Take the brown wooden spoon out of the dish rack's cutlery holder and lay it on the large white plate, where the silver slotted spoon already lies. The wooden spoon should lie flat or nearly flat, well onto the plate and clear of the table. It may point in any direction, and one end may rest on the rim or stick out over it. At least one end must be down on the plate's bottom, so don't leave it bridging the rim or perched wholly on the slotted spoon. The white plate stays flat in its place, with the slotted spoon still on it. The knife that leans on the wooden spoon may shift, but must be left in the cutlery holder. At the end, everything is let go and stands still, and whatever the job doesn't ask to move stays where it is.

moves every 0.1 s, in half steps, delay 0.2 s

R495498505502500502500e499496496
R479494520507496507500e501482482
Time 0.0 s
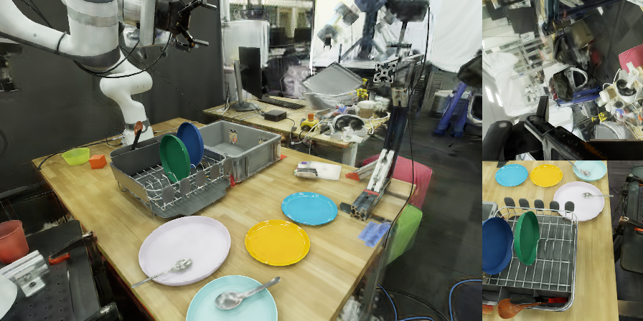C526 R487497449593529523467592521088e336469371

R456488540516492514500e506462461
R436484553522490521500e512442439
R421484562525488528500e524432425
R410486570528488534500e539428417
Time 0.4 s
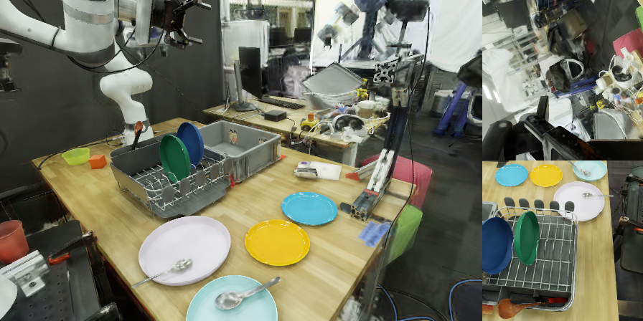C526 R479495457589533531458586529088e338463365

R402494571527488540500e557428416
R398506570526488544500e578430420
R396524570522488549500e598438429
R396542568516492550500e615452449
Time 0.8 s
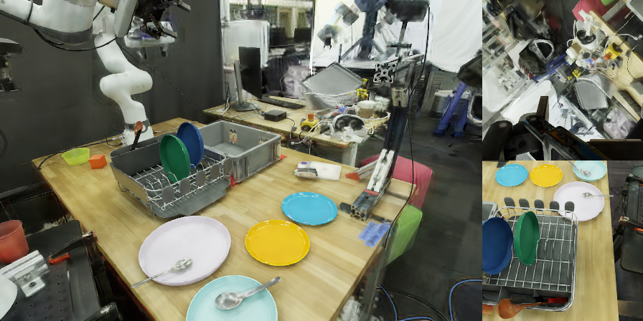C526 R458494473573549548433562540088e349450350

R394564568510494551500e625466471
R391584565504496550500e627482495
R390606559498496549500e625498520
R387622553491498544500e614514542
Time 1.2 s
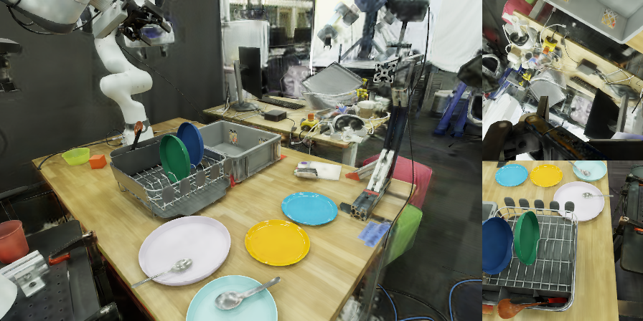C526 R434508487548567556413528540088e372443344

R386632545486500537500e597528559
R388634535484502529500e578536568
R396632523484502523500e560542571
R407624513485502519500e542542568
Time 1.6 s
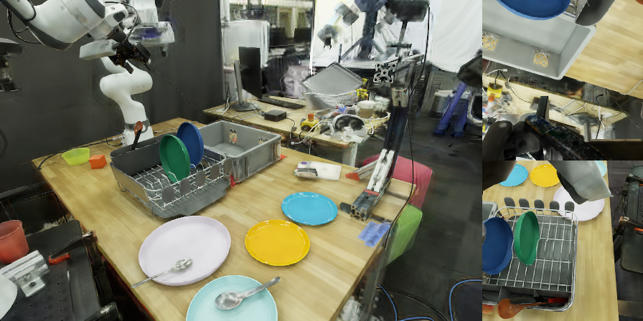C526 R409536496526583549408506539088e392446353

R426600508486502512500e528538558
R446574503489502508500e515530544
R470542501492502503500e507518527
R492514501e502506510
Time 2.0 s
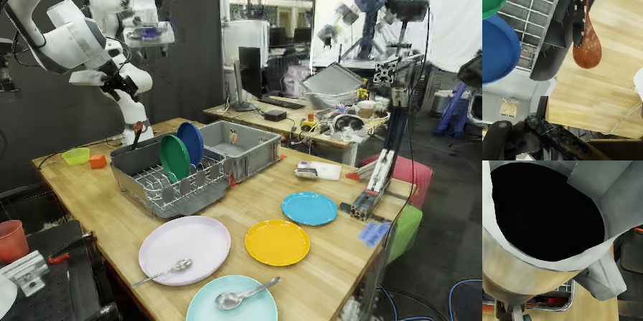C526 R390560497516591539408500539088e400454364

hold
hold
hold
hold
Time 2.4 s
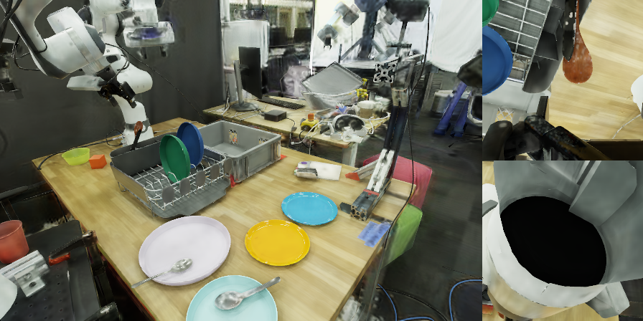C526 R390561497517591538408500539088e400455367

R505520503500500500484
R509540507500502500484
R514560512502504500485
R515564518502506500500
R514564522
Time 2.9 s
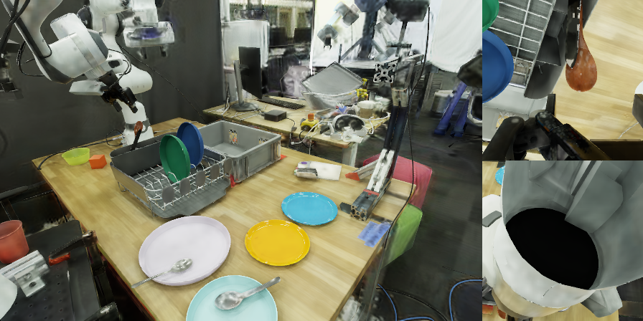C526 R392568498517591538409500541072e402459370

R512562526
R512548524
R509536521
R504516513
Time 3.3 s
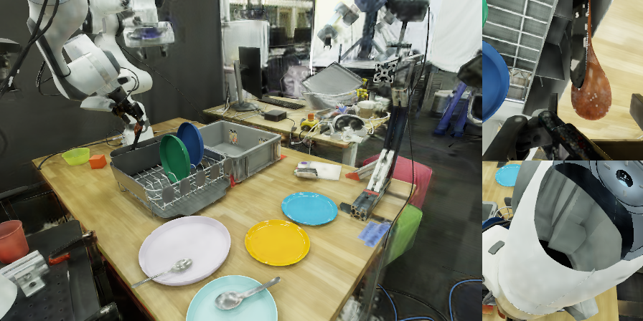C526 R395582502518591538410500543071e405466377

R501508506
R500502502500502500460
R502500502502502500460
R500502502500500500460
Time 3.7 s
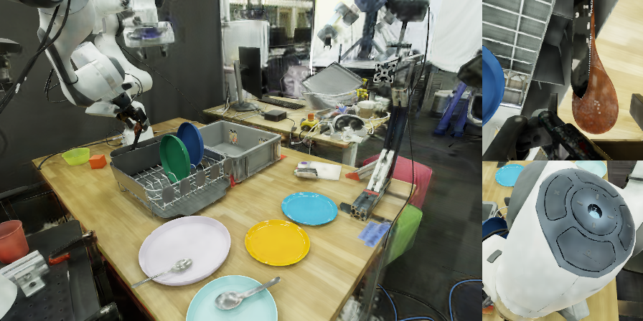C526 R395584503518591538410500543069e406468380

R500502502500500500460
R500502502500500502460
R500500502500500502460
R500500502500500500460
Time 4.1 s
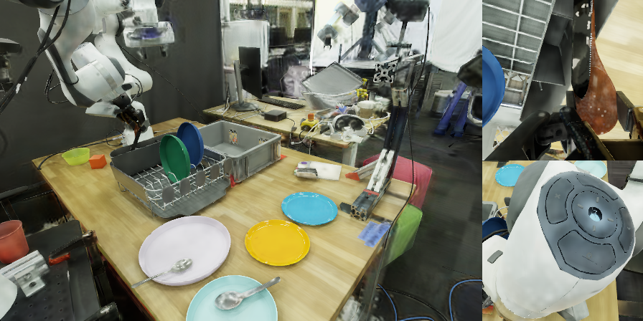C526 R395584503519591538410500543042e406469380

R500500502500500500460
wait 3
R503490508
R504480513
R508462525
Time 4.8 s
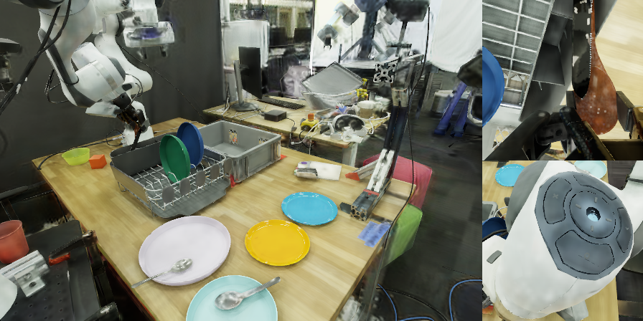C526 R395583505518591538410500543042e406469380

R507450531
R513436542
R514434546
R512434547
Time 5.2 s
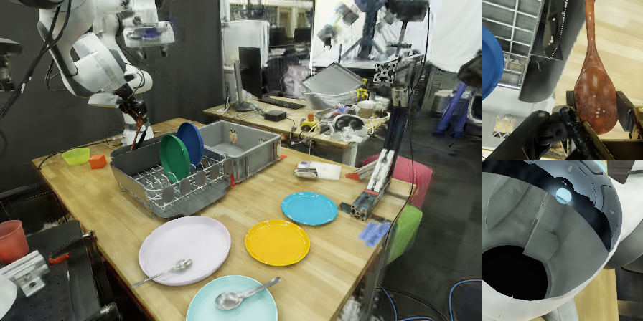C526 R398571512519590538410500544042e406469380

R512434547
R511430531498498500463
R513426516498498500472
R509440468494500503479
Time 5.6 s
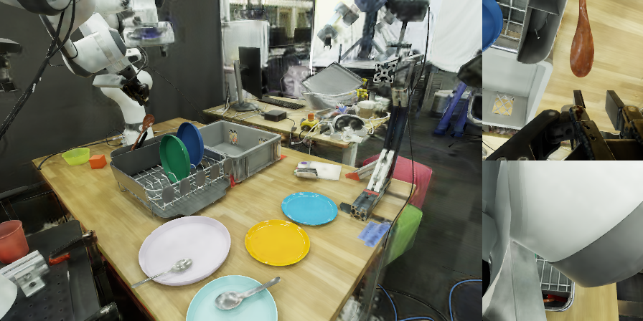C526 R401559520519591538410500543021e406469380

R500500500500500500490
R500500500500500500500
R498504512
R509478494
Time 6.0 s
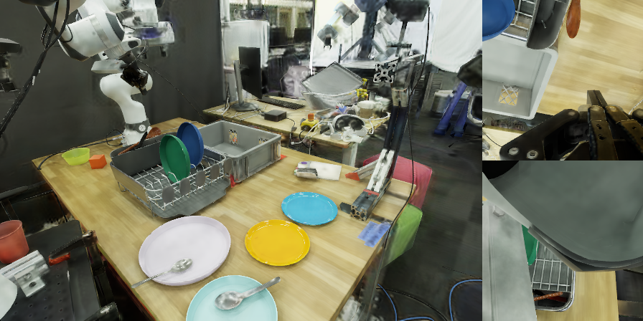C526 R402554520517591538410500543000e405467378

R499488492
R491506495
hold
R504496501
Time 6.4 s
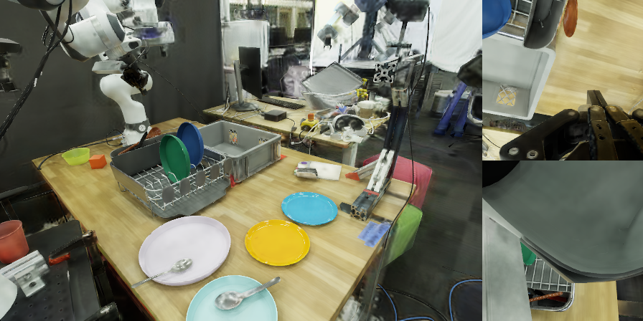C526 R402553519518591537410500543000e405468379

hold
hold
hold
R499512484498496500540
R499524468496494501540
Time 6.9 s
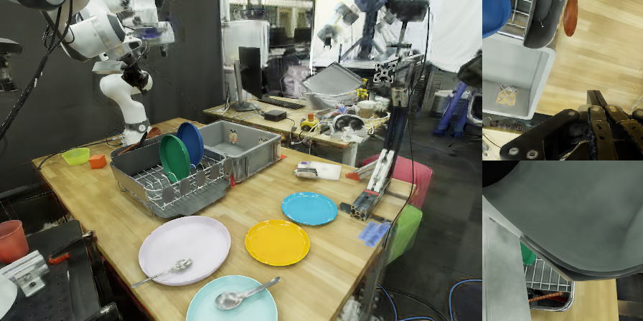C526 R402552519518591537410500543001e406467378

R498544438492486503540
R495556420491480506540
R496544436495488505540
R498526462500498502540
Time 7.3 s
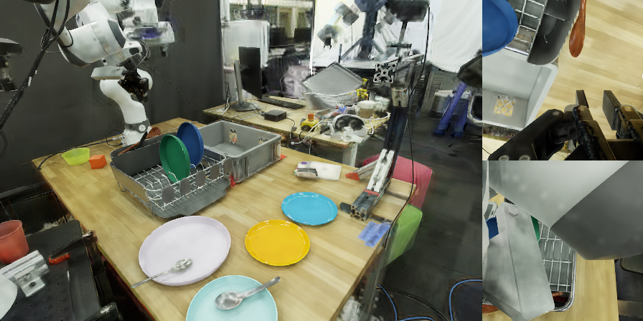C526 R402562507512593533406501533037e408465375

R496506488500502500540
R497500496500500500537
R503498504500500500527
R502500502500500500518
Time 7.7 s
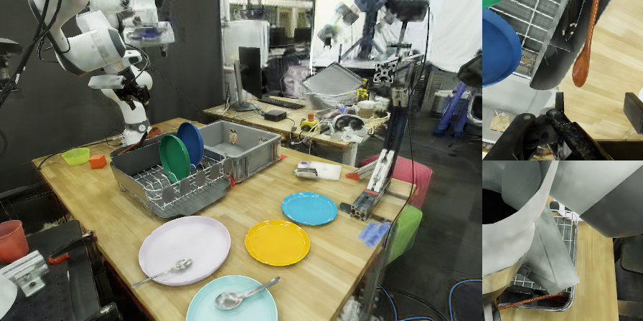C526 R401564504512593533406500533071e409463372

R500502500500500500508
hold
hold
hold
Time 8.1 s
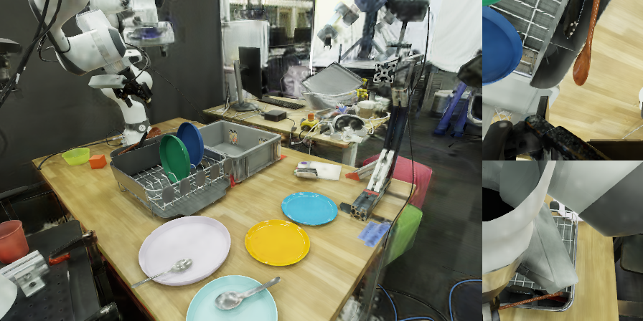C526 R401564504512593533406500533088e408464373

hold
R500514510497506494500
R497526521492510487500
R494542535486518476500
R495548541481526469500
R499552545480528463500
R498552547480528465500
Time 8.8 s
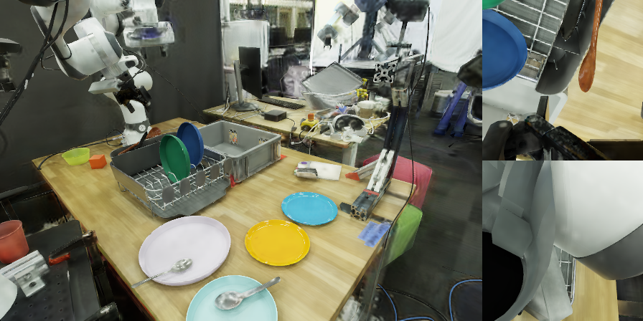C526 R400573509533592519414522546088e400474385

R502538538488518478500
R503526530494510489500
R510506513
R507500503
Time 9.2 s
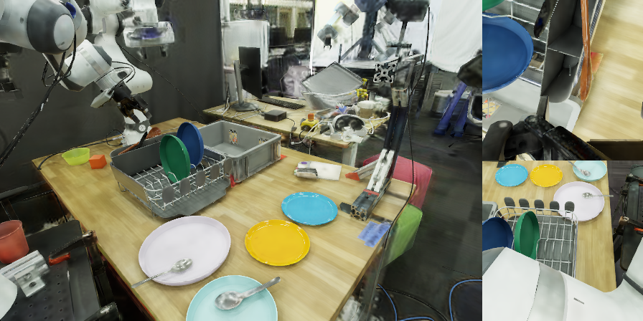C526 R399581516548588508423537553088e391487397

hold
R502498498
R504496499
hold
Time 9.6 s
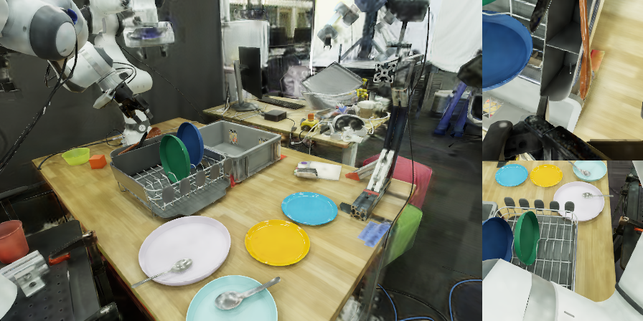C526 R400582516548587507424538553088e390489398

hold
hold
hold
R508520499502500498468
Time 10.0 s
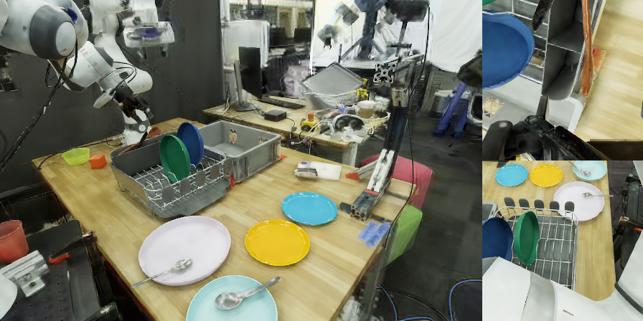C526 R400581516548587507424538553088e390489398

R516538499506500497468
R523556502508500497470
R527556506508500499481
R523542506504500499491
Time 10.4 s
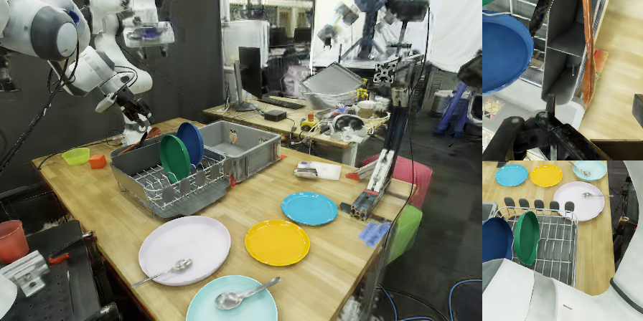C526 R403588516550586509425538554065e391490398

R517532505
R511518504
R505510507
R503504506502500500460
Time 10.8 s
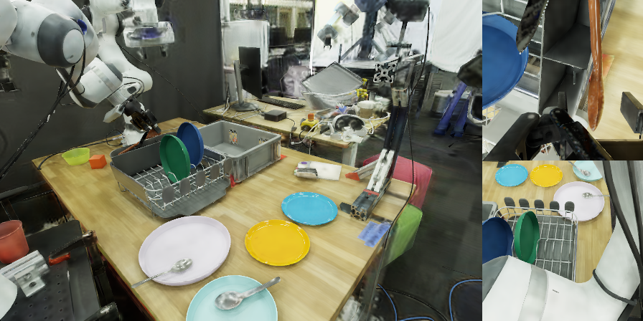C526 R407595516550586510425537555056e393493399

R503504504502500500460
R500504502502500500460
R500504502500500500460
R500502502500500500467
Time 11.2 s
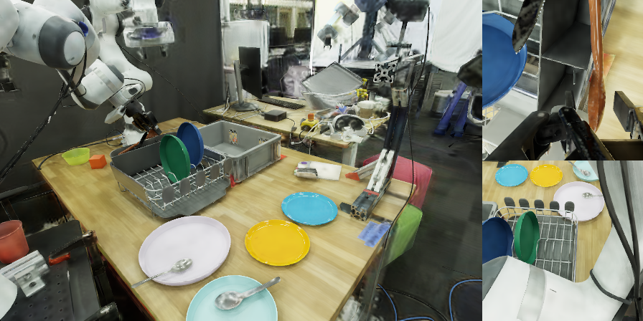C526 R407596516550586511425537555033e393494399

R500502502500500500478
R498504502500500500488
R502502502500500500490
R502502500500500500491
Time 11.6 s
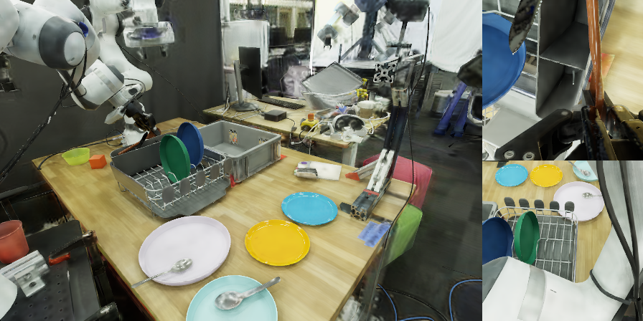C526 R407596517550586511425537555009e393494399

R500500500500500500491
hold
R500490500
R500480500
R502458502
R502442502
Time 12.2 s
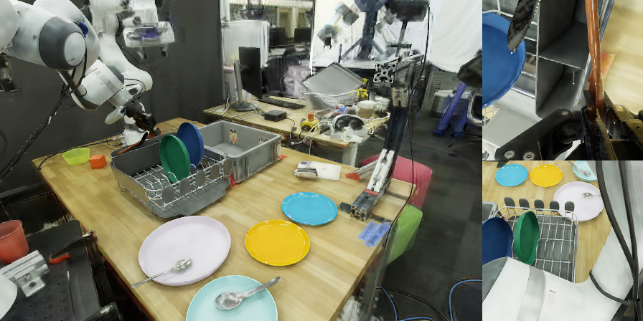C526 R407595517550586511425537555009e393493399

R500426502
R500416502
R507406495
R512400486
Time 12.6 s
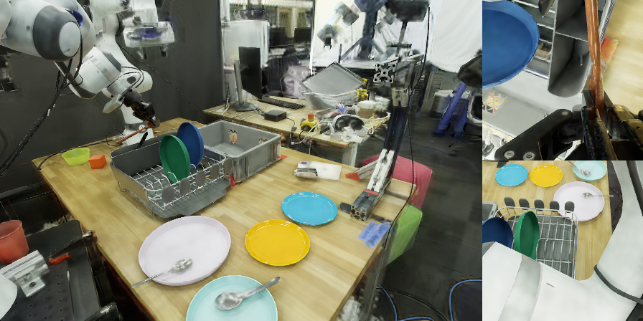C526 R408580518551586511425537555009e393487396

R528416451500504502491
R541434418500508502491
R553466392501508504491
R553486390501508506491
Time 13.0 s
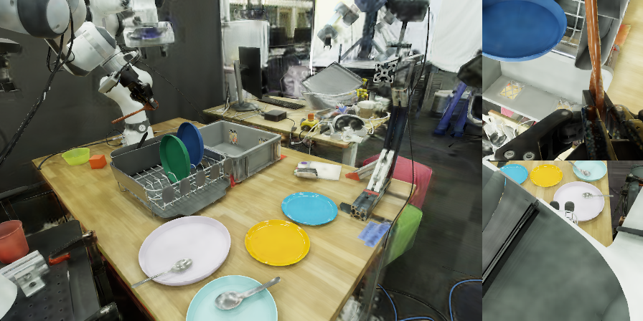C526 R414562510551586509427537557009e395475388

R551504388501510504491
R549508393503510504491
R545510391503512504491
R549510389503512506491
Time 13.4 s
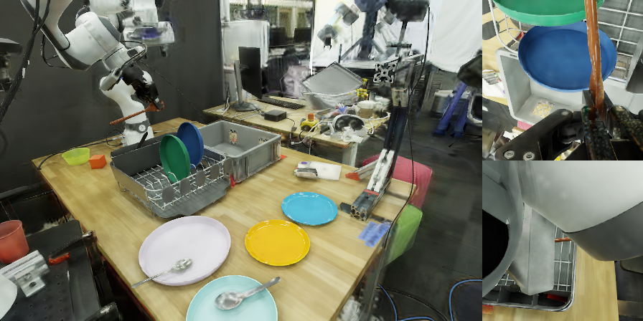C526 R425562488548587506430534563009e399459372

R549510391503512506491
R547508393503514506491
R547508391503514504491
R547510393503514504491
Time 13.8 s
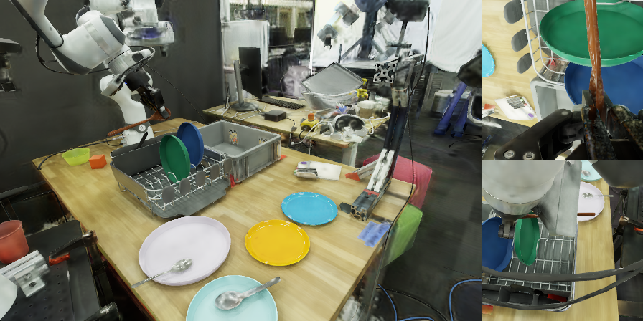C526 R437564465545589502436530571009e396450358

R551512390501514506491
R551510390501512506491
R550508395503512506491
R545510393503514504491
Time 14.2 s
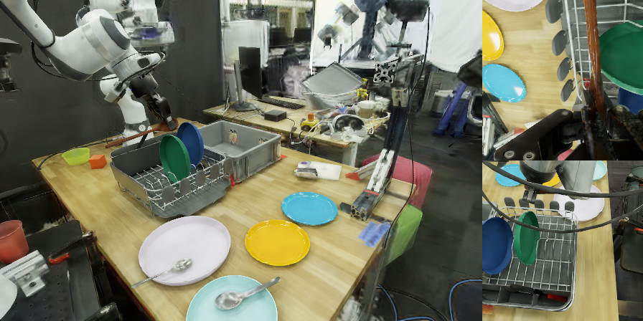C526 R448566442542591498444528578009e391444347

R547514393501514504491
R550516395501512506491
R550524395503510506491
R550530397503510504491
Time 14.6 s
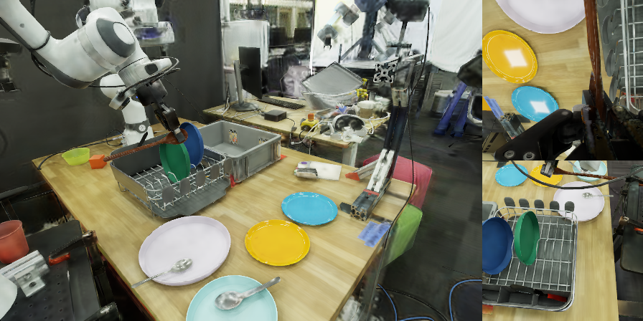C526 R461570417538592495453524585009e386441339

R545546403501510504491
R544558412501510504491
R534586434503508504491
R524604451502508502491
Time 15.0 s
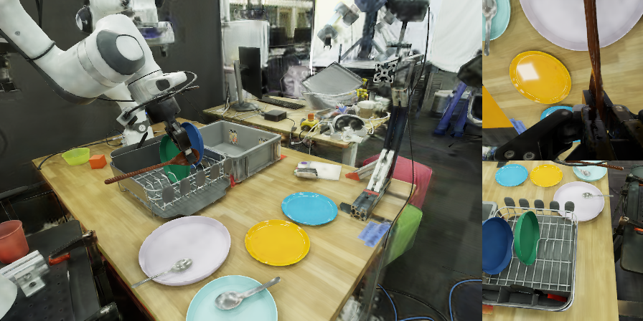C526 R470580397534594493459522589009e393443338

R514618473500506502491
R516616487500504500491
R512604496
R508592497
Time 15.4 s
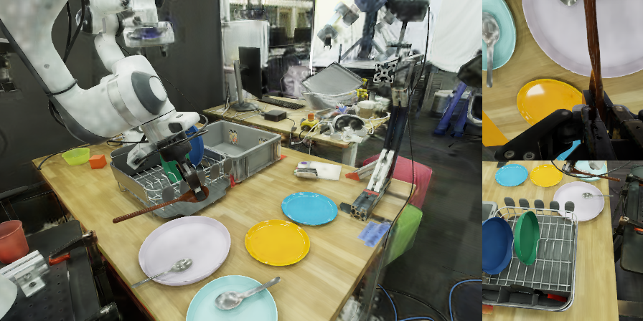C526 R473601390532594491463521591009e410449342

R504570499
R502560502
R503540504
R503524504
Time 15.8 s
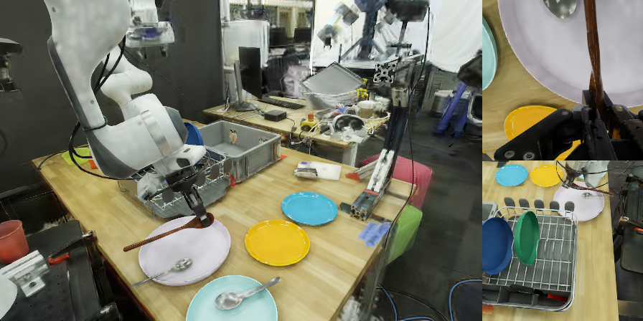C526 R473618389532594492463521591009e424458348

R501508504
hold
hold
hold
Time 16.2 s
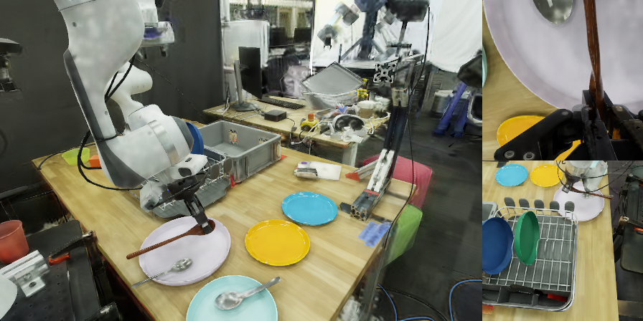C526 R474621390532594492463520591009e428462350

hold
R499512504
R497526509
R497536509
R499532506
R500524502
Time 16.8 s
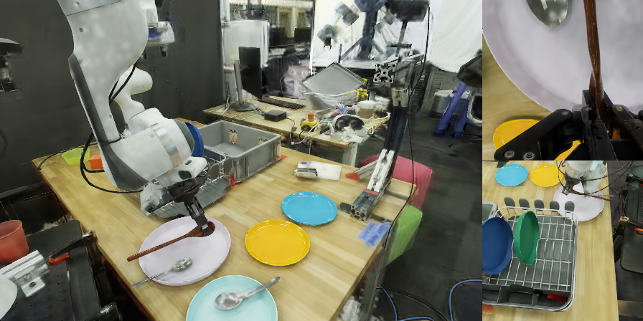C526 R473626391532594492463521590009e430464351

R500520502
R502514502
R502508502
hold
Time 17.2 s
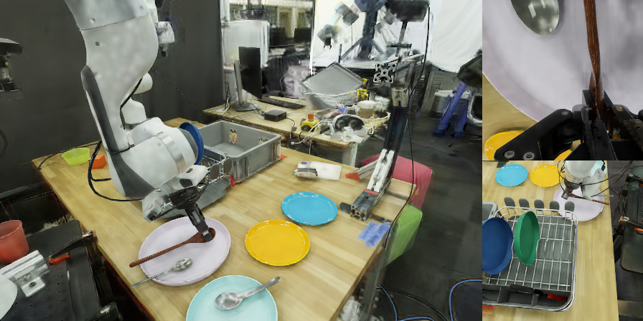C526 R473630391532594492463521591009e432468353

hold
hold
hold
R498498500500500500521
R498496500500500500521
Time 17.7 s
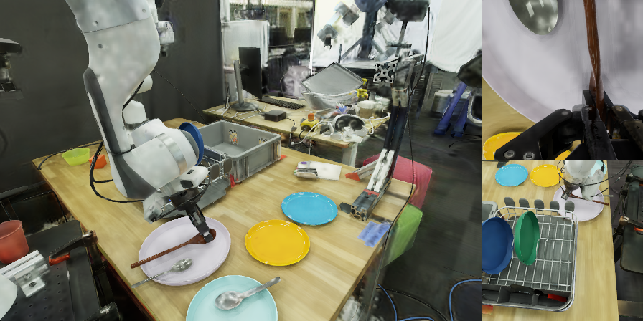C526 R473630391533594492463521591009e433468353

R498492500500500500520
R498486500500500500511
R494474501
R492464501
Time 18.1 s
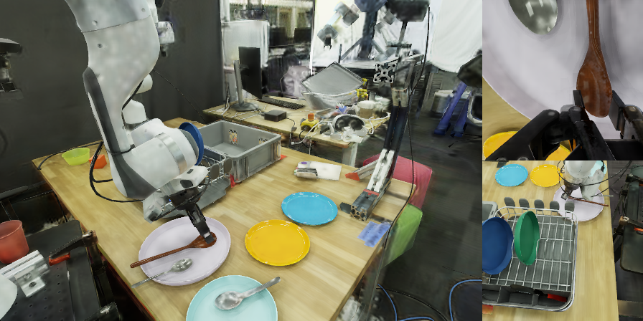C526 R473629391533594492463521591030e431467353

R488444500500500500540
R486432500500500500540
R482414501500500500540
R480406501498500500540
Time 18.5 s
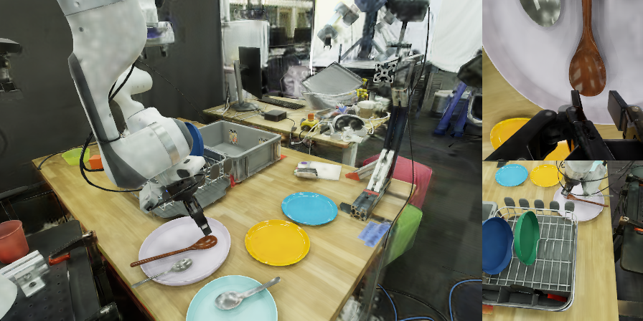C526 R472619392533594492463521591042e424460350

R482420499498500502536
R485438496498500502526
R493474497500500502516
R498492498500500500507
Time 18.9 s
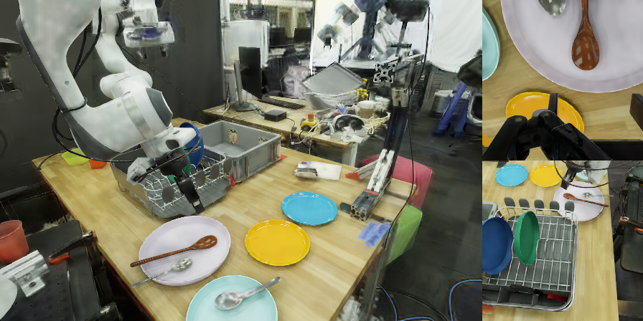C526 R469602393533594492463521591085e412450344

R498504498
hold
hold
hold
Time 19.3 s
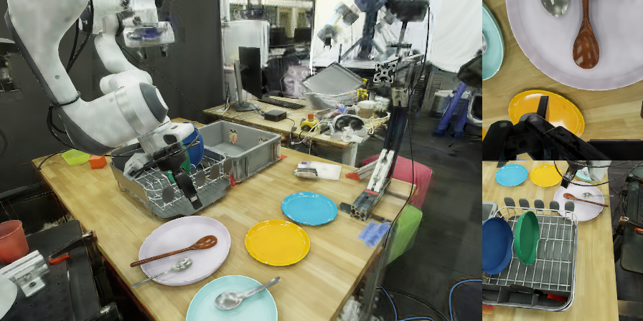C526 R468602392533594492463521591088e410449343

hold
hold
hold
hold
